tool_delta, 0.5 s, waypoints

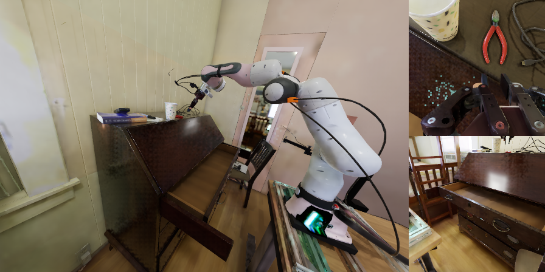R -104 110 911, -48 88 0, -9 -6 99, 24. Camera 438, 5 32 95, 99 -16 0

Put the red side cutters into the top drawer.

R530485515497502518499
